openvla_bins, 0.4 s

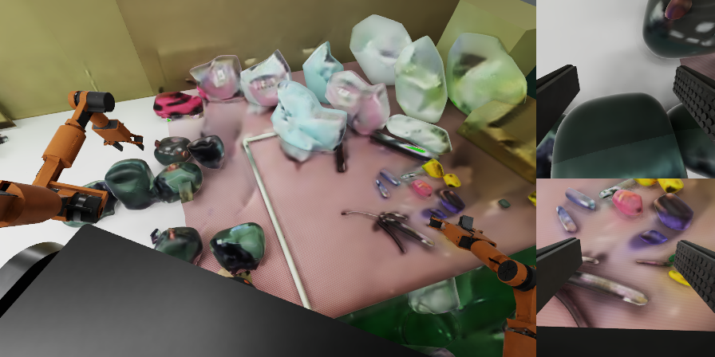R 579 139 834, 24 -17 96, 95 26 -19, 73. L -540 -119 1017, -3 31 95, 100 -4 5, 73. Base. Head 20 53. Camera 910, 0 -61 -80

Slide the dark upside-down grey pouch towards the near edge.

128 128 128 128 128 128 255 127 146 189 156 129 131 255 128 128 128 128 128
